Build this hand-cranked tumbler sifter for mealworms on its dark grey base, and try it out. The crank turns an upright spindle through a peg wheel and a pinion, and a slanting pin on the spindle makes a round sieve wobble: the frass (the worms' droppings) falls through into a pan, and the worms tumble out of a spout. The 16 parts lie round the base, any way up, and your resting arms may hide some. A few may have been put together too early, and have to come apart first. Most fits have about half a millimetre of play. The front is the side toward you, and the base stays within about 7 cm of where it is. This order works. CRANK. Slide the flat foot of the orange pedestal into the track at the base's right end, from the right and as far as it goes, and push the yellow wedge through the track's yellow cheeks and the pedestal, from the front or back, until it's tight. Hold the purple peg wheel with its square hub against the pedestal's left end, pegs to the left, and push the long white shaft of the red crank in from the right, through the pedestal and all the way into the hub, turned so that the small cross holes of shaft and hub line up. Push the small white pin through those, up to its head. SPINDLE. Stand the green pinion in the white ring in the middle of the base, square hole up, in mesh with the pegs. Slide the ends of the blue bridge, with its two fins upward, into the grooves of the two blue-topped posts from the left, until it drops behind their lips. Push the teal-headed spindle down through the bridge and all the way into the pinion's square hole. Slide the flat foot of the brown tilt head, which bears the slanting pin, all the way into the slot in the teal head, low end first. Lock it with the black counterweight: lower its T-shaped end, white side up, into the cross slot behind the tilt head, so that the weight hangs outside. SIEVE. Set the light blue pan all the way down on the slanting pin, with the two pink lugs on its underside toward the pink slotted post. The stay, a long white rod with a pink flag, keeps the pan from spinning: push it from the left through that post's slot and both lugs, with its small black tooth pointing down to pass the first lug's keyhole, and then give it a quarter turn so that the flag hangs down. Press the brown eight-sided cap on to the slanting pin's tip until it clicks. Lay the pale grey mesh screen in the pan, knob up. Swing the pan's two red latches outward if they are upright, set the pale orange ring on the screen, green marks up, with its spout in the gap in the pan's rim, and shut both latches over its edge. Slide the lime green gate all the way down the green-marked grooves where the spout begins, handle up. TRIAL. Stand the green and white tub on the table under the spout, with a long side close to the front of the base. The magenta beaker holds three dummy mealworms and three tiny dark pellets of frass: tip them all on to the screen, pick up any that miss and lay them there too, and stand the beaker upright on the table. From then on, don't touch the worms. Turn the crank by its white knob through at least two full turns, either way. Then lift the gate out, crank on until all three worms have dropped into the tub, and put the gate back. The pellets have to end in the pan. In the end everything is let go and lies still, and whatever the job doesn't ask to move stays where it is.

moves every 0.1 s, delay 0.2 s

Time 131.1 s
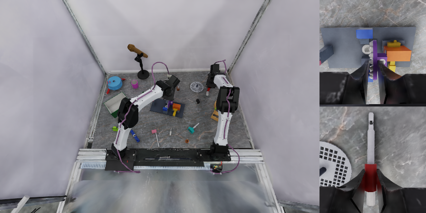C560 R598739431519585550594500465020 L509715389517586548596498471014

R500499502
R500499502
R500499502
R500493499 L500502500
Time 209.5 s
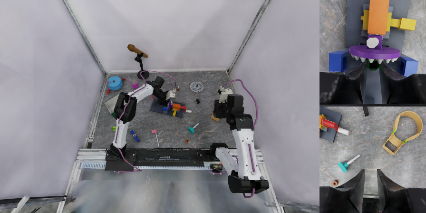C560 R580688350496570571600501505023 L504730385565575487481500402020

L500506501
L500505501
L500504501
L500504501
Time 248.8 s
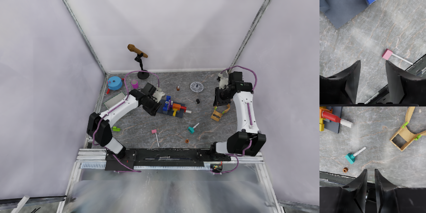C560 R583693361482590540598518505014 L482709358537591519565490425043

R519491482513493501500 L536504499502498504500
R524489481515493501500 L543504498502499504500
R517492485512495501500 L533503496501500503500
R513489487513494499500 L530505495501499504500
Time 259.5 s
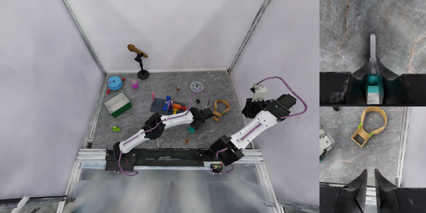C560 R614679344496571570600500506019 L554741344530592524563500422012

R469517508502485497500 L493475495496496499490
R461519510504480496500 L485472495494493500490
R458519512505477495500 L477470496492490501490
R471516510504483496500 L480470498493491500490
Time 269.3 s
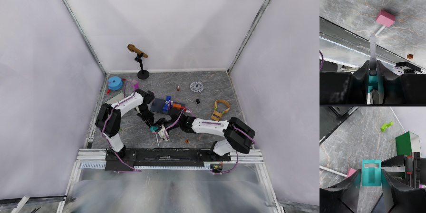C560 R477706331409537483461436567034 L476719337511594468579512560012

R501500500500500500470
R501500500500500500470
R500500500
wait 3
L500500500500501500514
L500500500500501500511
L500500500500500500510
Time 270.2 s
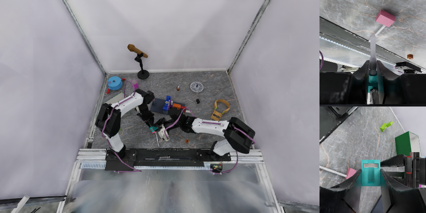C560 R477706332409537483461436567032 L476719337511594468579512560012

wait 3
L501494504502501499500
L501488509503502499500
L499482512503503500500
L496477514502503501500
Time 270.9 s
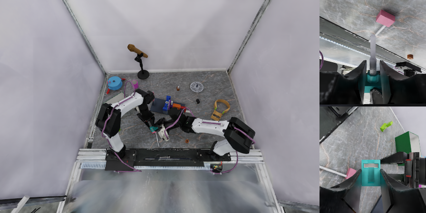C560 R477706332409537483461436567032 L476718337511594468579512560022

L493478510501502502500
L493481507
R503500504498502499490 L490487502502503501500
R505499510496505497490 L488492500504505500500
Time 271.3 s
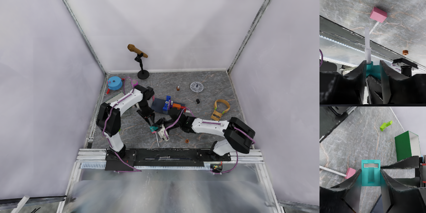C560 R477706332409538483462436567032 L477713341512595470579509561022

R506494517494509496490 L485493503508507498500
R507490524492512495490 L482490505512509496500
R508487532490516494490 L477486508518511494500
R511487536487518492490 L474484510522513492500
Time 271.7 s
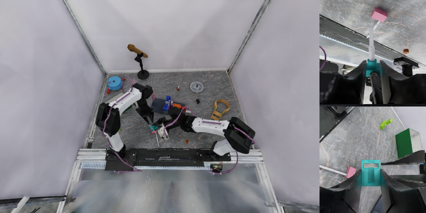C560 R477705334409538485463439570032 L475711342513595471581507559022

R514488537485521491490 L472484512525515493500
R516490538483522490490 L471485514526516494500
R519494536482523490490 L471486515527517496500
R520497536481524490490 L470487515528517497500
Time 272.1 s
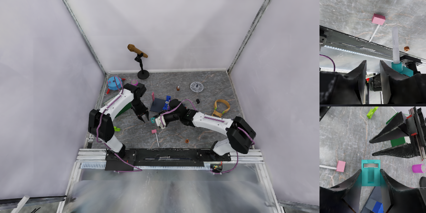C560 R479698346408540497474446580032 L468706344519597486585491552022

R522500536480524490490 L469487515529517499500
R522500536480524491490 L469487515530517501500
R523500536480525491490 L469487516531517503500
R523501535481525492490 L469487517531517505500
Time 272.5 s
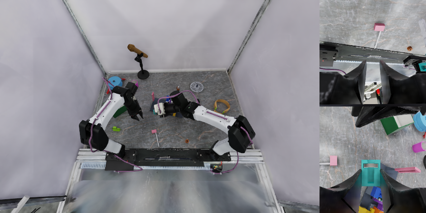C560 R484694358411545511491460591032 L460701346523597504590477538022

R524502534481525493490 L468486517531516507500
R524503534481525494490 L468485518531515508500
R525505534482525494490 L468484517531514510500
R524505535482525495490 L467484517530513512500
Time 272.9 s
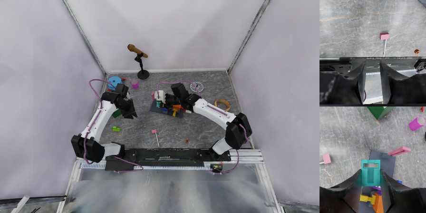C560 R490691370417551523511475596032 L451697347524594525594471519022

R523508534483525495490 L467483517530513514500
R523509534483525496490 L467482517530512516500
R522514531484523496490 L467481516529511517500
R520516528486521497490 L468480515528509518500
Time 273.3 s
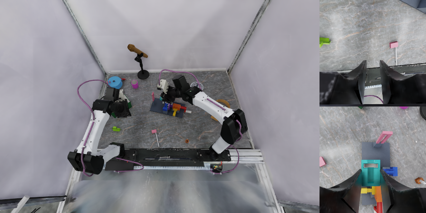C560 R497691382425557534533488594032 L442694348521587545597475503022

R516514518490515497490 L476483515522507515500
R512517513492511498490 L479484514519506514500
R509517509495509498490 L482486514517505512500
R507515509496507498490 L483487513516503511500
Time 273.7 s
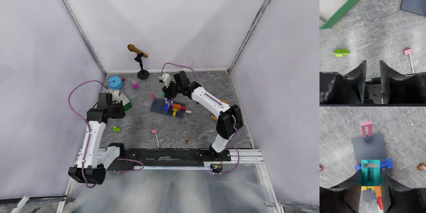C560 R502695390433563539549498587032 L434690348515579560599488492022

R507517508497506498490 L485486512515502510500
R507517506498504498490 L487486512514502509500
R506515505499503499490 L489488513512501507500
R504510504 L492491512510500505500
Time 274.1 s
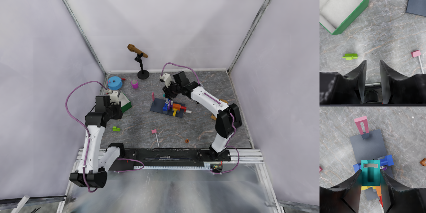C560 R503698391435565540554501584032 L431689348512574566599496487022

R502509503 L496492510508500503500
R501506503500501499490 L498493509507500502500
R500504503 L499493508506500501500
R500502503501501499490 L499494508506500501500
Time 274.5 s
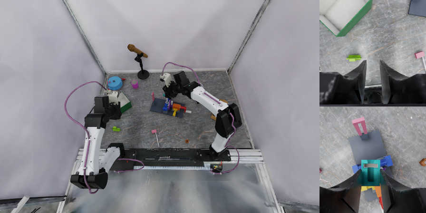C560 R503698392435564541555501584032 L430689349511573567599498487022

R500502504 L499494508506500501500
R500502504 L498493508506500501500
R500502504 L498494508506500501500
R500502504 L498493508506500501500
R500502504 L499493508506500501500
R501502504 L499494508506500501500
R500502504 L499494507505500501500
R500501503 L499496506504500501500
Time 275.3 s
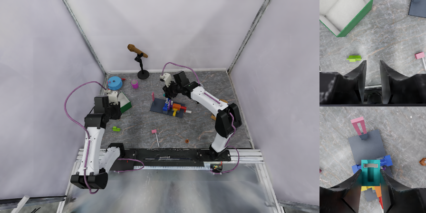C560 R504698392436565541555501583032 L430688349510572568599498487022

R500499502 L499498504
R500498501 L499499502
R500498501
hold
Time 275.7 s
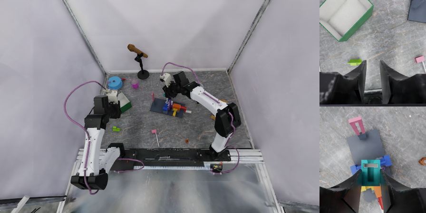C560 R504699392437565542556501583032 L430687351510569571599499486022

hold
R499498499502498502490
R497497497502498503490
R497500497503497503490
R497504494502497503490
R500509494
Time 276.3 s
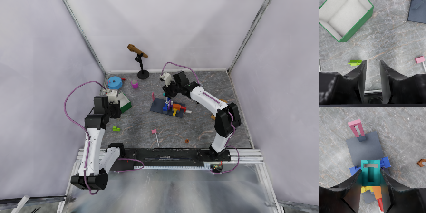C560 R503698394436563544556500583032 L430687351510569572599499486022

R502512493499499500490
R503511494498500499490
R503509494
R504510494
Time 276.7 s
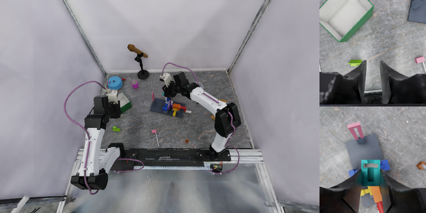C560 R502699394435561545556499583032 L429687351510569572599499486022

R504510494
R504510494
R504510494
R504510494
R503509493
R502506495
R501501497
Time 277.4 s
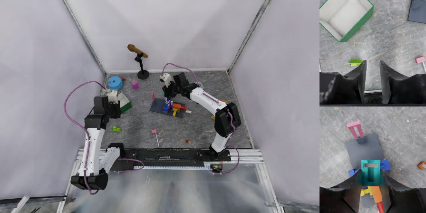C560 R503700394435562544556499583032 L429687351510569572599499486022

R502499498
R501499498
R501499498
R501499498
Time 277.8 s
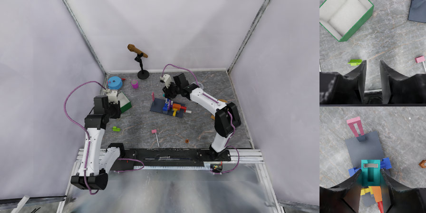C560 R503701393435563544556500583032 L429687351510569571599499486022

R501499498
R501499498
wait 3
R500501499
R500502499
R500502500
R500502500
hold
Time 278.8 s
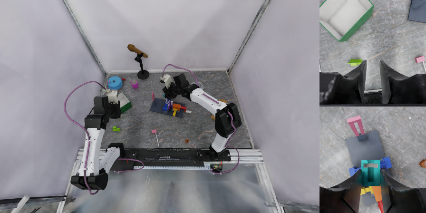C560 R503701393435563544556500583032 L429687351510569571599499486022

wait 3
R500503501
R500504501
R500505501
R498503502
R498501503
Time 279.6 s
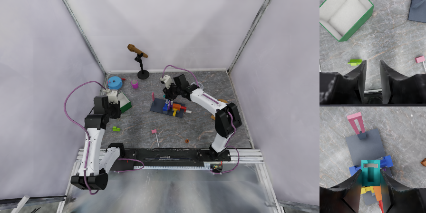C560 R504703392436564543556500583032 L429687351510569571599499486022

R498501503
R498500503
R498500503
R498499503
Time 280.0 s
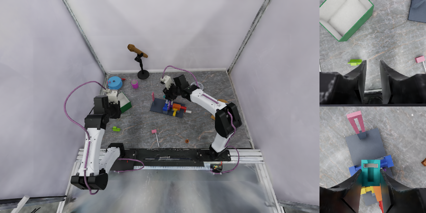C560 R504704392436564543556500583032 L429687351510569571599499486022

R499499503
R499499503
R499499503
R499500502
R499500502
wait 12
R499503500
R500506500
R500506500
R500508500
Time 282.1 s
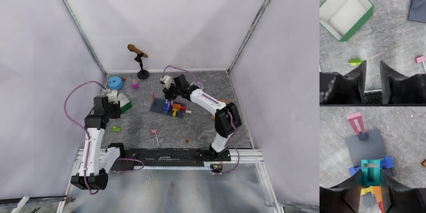C560 R503704392435563543556500583032 L429687351510569571599499486022

R500510500
R500509500
R500510500
R500511500
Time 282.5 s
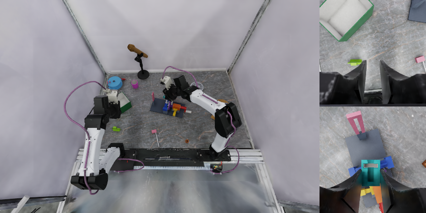C560 R503705392435563543556500583032 L429687351510569571599499486022

R500510500
R500511501500500500490
R500511501
R500509501
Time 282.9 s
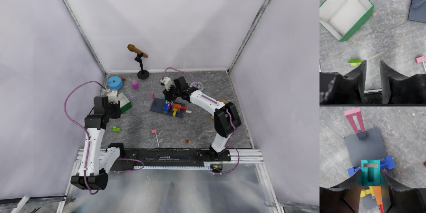C560 R503707392435563543556500583032 L429687351510569571599499486022

R500510500
R499510500
R499509500
R499506500
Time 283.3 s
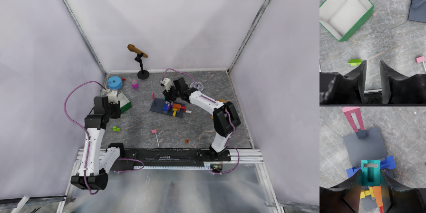C560 R503709392435563543556501583032 L429687351510569571599499486022

R500505500
R500505500
R500505500
R500505500
R500505500
R500500500
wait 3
R500497500500501500490
R499494500500502500490
R499491500500503501490
R499489501501504501490
R499486501501505501490
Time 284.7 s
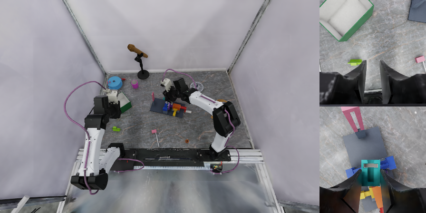C560 R503710393435563543556501583032 L429687351510569571599499486022

R499484500501504501490
R499486500502509501490
R499488499502514502490
R499487499503519502490
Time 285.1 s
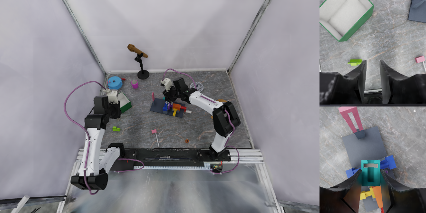C560 R503710393436563545558502581032 L429687351510569571599499486022

R501485501503521503490
R501489501503517503490
R501492501502511503490
R501495501502507503490
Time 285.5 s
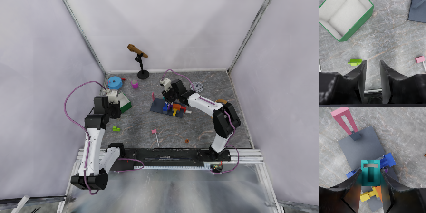C560 R504710393444563554570500572032 L429687351510569571599499486022

R500497500501504502490
R499499500501503502490
R499498500501501501490
R499498500502499501490
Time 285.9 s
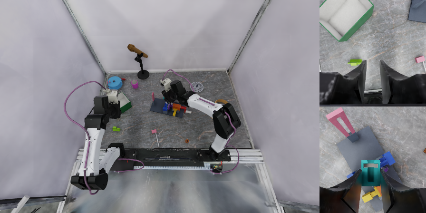C560 R504710393447563557574501568032 L429687351510569571599499486022

R499498500
R499498500
R500498500
R500498500
R500498500
R500498500
R500498500
R500498500
R500499500
R500501500
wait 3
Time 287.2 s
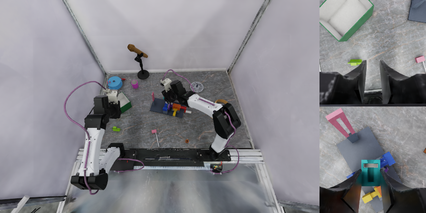C560 R504710393447562558574501567032 L429687351510569571599499486022

hold
hold
hold
R501502499
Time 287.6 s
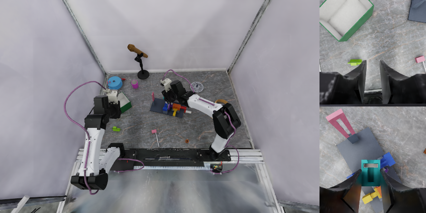C560 R504710393446562558574501568032 L429687351510569571599499486022

R501504499
R501506499
R501507499
R502507499
R502505499
R501503499
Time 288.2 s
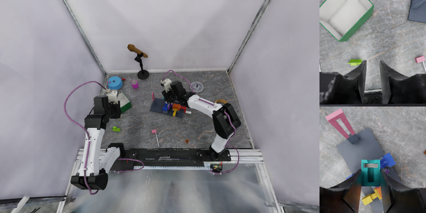C560 R504711393446561558574501568032 L429687351510569571599499486022

R501503499
R502502499
R501502499
R501502499
R501502499
R501502499
R501504499
R500507500
R500510500
R500512499
R500513499
R501515499
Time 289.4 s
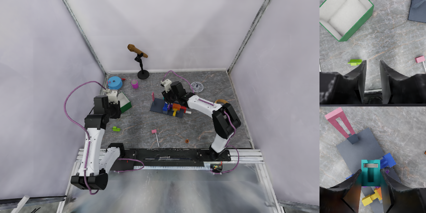C560 R504711393445560558573501568032 L429687351510569571599499486022

R500500500500500500490
hold
hold
hold
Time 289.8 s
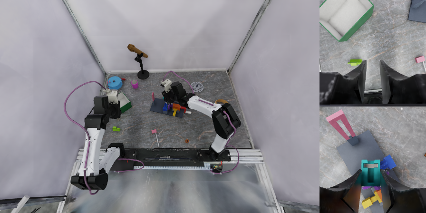C560 R503711394444558559573501568032 L429687351510569571599499486022

R502504499
R502506498
R503509497498500498490
R504512496497500498490
R505514495497500497490
R506517494496501496490
R507520493496501496490
R508522492495501495490
R508523491495501495490
R509525491493501494490
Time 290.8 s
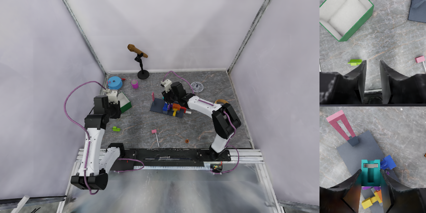C560 R503711394444558560573500568032 L429687351510569571599499486022

R509528490492501493490
R510530490491501493490
R510533489491502492490
R511536488490502491490
R511539488489502490490
R512542487488502490490
R512543487488502490490
R511546488487503489490
R511549488486503488490
R511549488486503488490
R500500500500500500490
hold
